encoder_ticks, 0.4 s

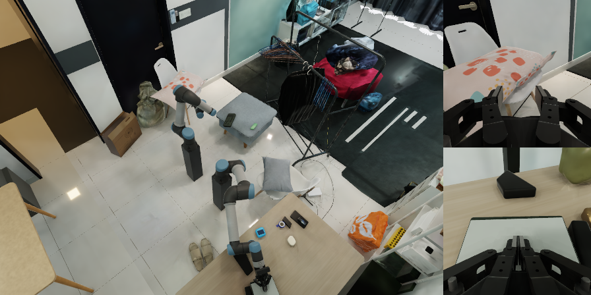R joints -305 -30 47 -164 -82 -5, -431 -1171 814, -36 -76 -54, -90 43 0, 1. L joints -172 -75 130 -32 38 -189, 389 633 700, 46 85 -25, 85 -50 -17, 43. Camera -817 -1176 2728, 39 45 -80, 75 -66 0
-1417,1705,2582,183,1112,1991,1,87,1195,3526,1688,2481,-99,43

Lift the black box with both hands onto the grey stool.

-1409,1696,2599,178,1105,1995,1,87,1195,3526,1688,2481,-99,43
